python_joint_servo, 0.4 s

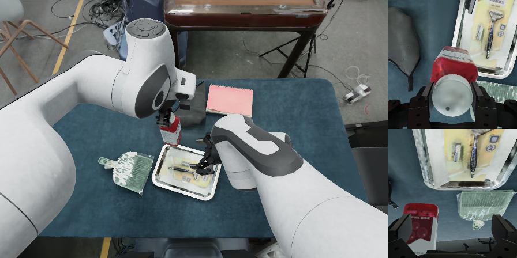R joints -23 0 37 -148 80 142 6, 447 -50 156, 18 67 -72, -96 27 2, 85. L joints -13 8 -8 -112 0 118 30, 538 36 268, -4 -1 -100, -99 12 4, 38. Camera 244 -38 860, 39 -1 -92, -2 -100 0
right.servo_j([-0.406, 0.001, 0.653, -2.575, 1.404, 2.478, 0.105])
right.gripper.move(0.085)
left.servo_j([-0.228, 0.145, -0.146, -1.946, 0.001, 2.051, 0.524])
left.gripper.move(0.038)

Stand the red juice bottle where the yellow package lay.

right.servo_j([-0.472, -0.019, 0.575, -2.588, 1.554, 2.242, -0.089])
left.servo_j([-0.282, 0.010, -0.194, -2.123, -0.005, 2.122, 0.398])
left.gripper.move(0.000)
